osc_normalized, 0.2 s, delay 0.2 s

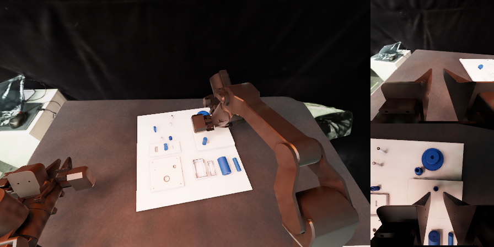R 508 -146 64, 31 6 -95, 20 -98 1, 25. L 340 313 138, 93 18 -31, 19 -98 0, 23. Camera 164 -24 556, 59 -2 -81, -2 -100 1

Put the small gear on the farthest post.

[0.011, -0.002, -0.044, 0.000, 0.000, 0.000, 0.41, 0.000, 0.000, 0.000, 0.000, 0.000, 0.000, 0.46]
